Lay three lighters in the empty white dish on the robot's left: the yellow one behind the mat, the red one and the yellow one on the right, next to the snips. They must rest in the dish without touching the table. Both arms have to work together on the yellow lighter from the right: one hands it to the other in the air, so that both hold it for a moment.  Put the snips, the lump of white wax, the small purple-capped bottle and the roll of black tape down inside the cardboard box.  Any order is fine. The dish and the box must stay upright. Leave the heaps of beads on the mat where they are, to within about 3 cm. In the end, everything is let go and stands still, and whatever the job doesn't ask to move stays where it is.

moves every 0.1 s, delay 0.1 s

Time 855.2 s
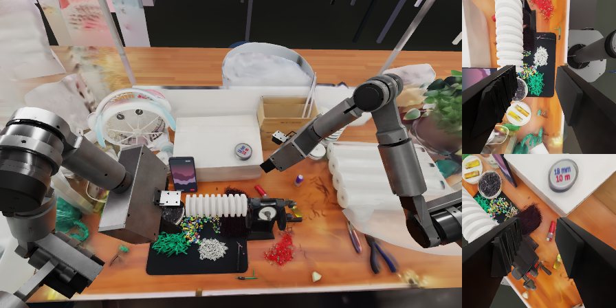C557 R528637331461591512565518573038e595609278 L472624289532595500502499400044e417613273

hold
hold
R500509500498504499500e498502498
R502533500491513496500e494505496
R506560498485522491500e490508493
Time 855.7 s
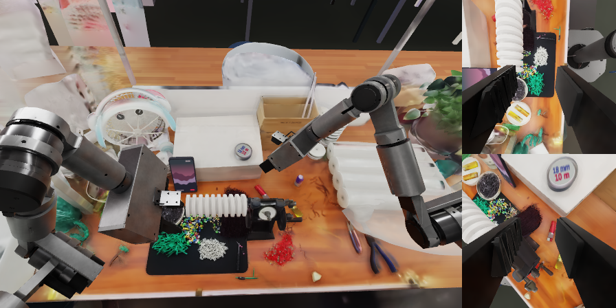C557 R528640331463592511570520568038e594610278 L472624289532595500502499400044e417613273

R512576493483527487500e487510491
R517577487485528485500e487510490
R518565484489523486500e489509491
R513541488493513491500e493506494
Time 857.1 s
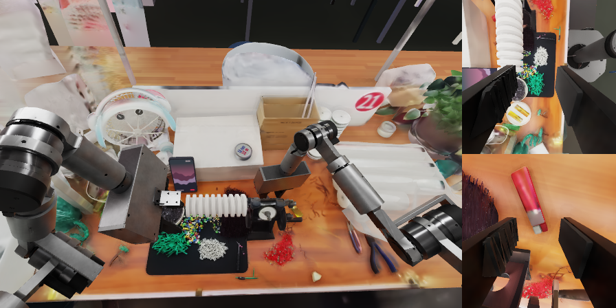C557 R536683326492600498597509522046e587615272 L472624289532595500502499400044e417613273

R498513499500500498500
R498513499
R498508499
R500503499500500499462e495502496
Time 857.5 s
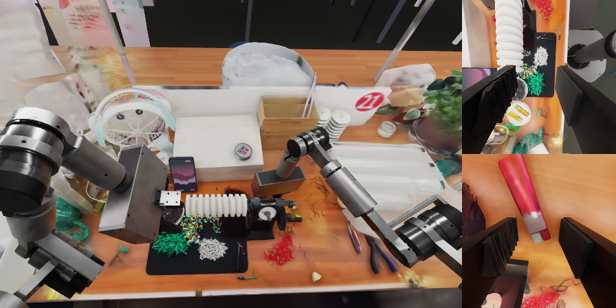C557 R536689326494600498598506521047e585614272 L472624289532595500502499400044e417613273

R500501500501500499462e496502496
R498500499500500500488
R500500500500500500489
R500500500500500500489
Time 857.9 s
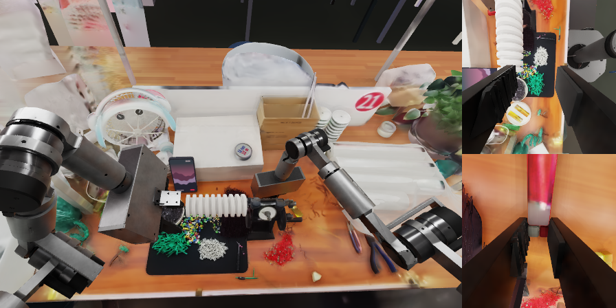C557 R536689326495600499598505521020e584615271 L472624289532595500502499400044e417613273

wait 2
R500489500
R500479500
R510466501
R521455501
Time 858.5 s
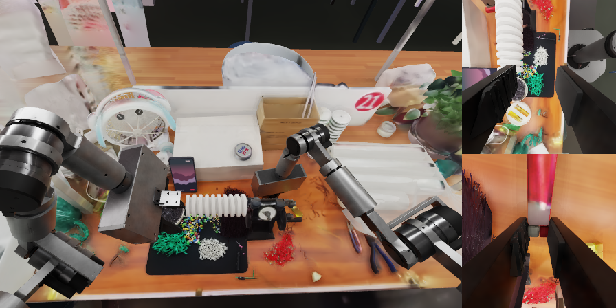C557 R537683325496600498597505522020e585614272 L472624289532595500502499400044e417613273

R525452502
R524452502
R524452502
R524452502e508489508
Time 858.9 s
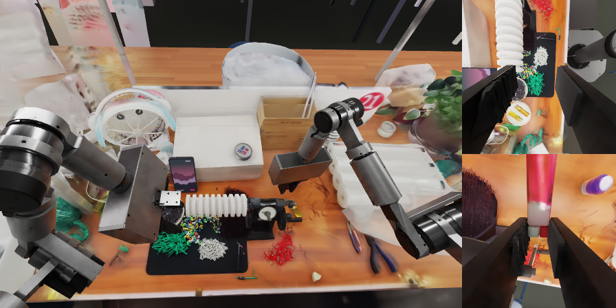C557 R547662325496600498598505522020e591612275 L472624289532595500502499400044e417613273

R514473502e501494503
R502494502
hold
hold
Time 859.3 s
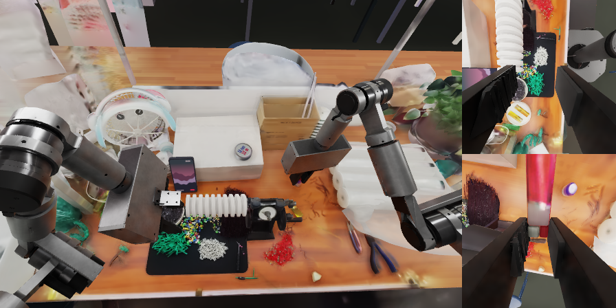C557 R552652326495600499598505522020e593610277 L472624289532595500502499400044e417613273

hold
R498496499501498502490e501501500
R493487495502493505490e502502499
R488476489504487507490e504502499
R486467484507482509490e506503499
R488464480508479509490e506504499
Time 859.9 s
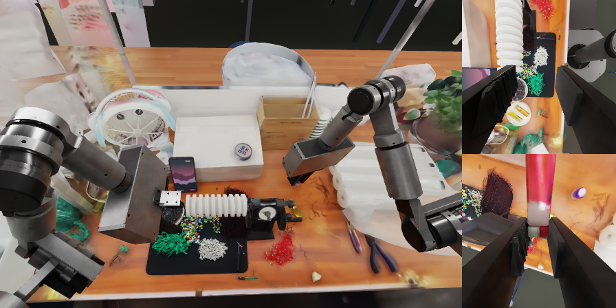C557 R548644322486599502592512537020e594611277 L472624289532595500502499400044e417613273

R491466476509478508490e506503499
R495471477509480506490e506504498
R498479480507484504490e505503499
R499488488505491502490e503502499
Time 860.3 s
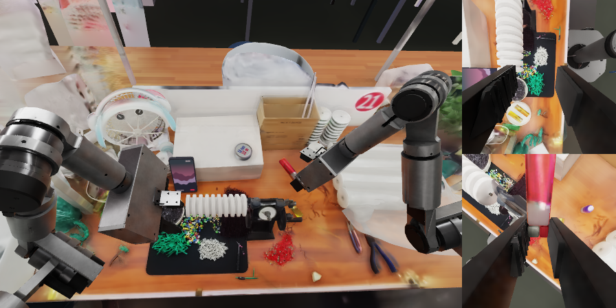C557 R544630312474596508574515565020e596612276 L472624289532595500502499400044e417613273

R501496496502497501490e501501499
hold
hold
hold
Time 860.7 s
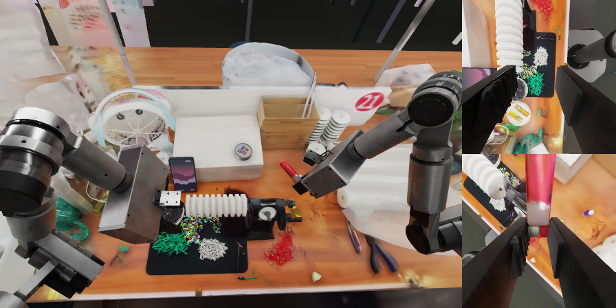C557 R544628310472596509570514570020e596613276 L472624289532595500502499400044e417613273

hold
R493502500501497500490e497501499
R474507498503489503490e491504496
R450513494505480506490e484509491
R432517488507474508490e478511487
R421518480509470510490e475513483
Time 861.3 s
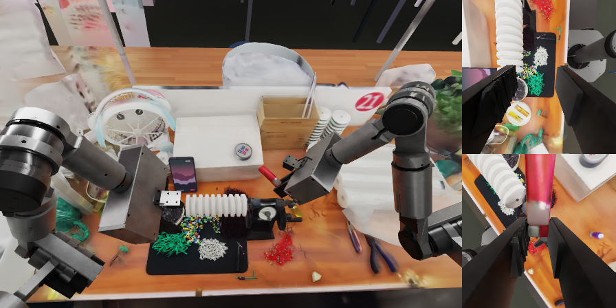C557 R528632308463593508552513585020e592615273 L472624289532595500502499400044e417613273

R418517472510470512490e474513480
R421515467510472512490e475512480
R431512467509476510490e478509481
R447508472507482508490e483507485
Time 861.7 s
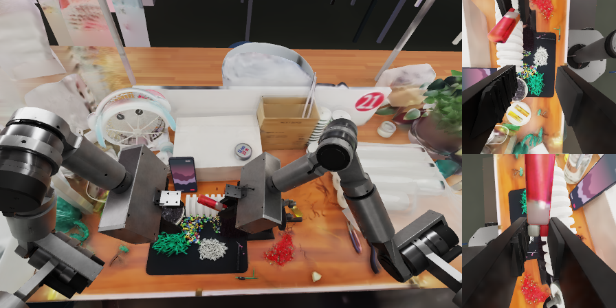C557 R494638296445583502508503600020e582620265 L472624289532595500502499400044e417613273

R470504481504490506490e491505490
R490502492501497502490e497503496
R498500499
hold
